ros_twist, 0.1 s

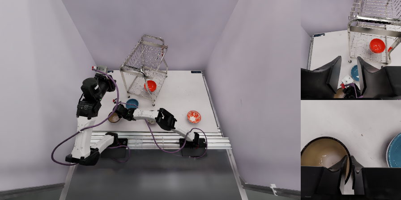R 244 292 62, 57 57 -59, 62 -77 -13, 8. L 285 255 431, 97 -17 -18, -17 -99 0, 35. Camera -191 9 982, 52 1 -86, 0 -100 -2

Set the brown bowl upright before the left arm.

right_twist: {linear: {x: 0.002, y: 0.007, z: -0.028}, angular: {x: -0.01, y: -0.03, z: 0.00}}
right_gripper: {position: 0.000}
left_twist: {linear: {x: 0.000, y: 0.000, z: 0.000}, angular: {x: 0.00, y: 0.00, z: 0.00}}
left_gripper: {position: 0.036}
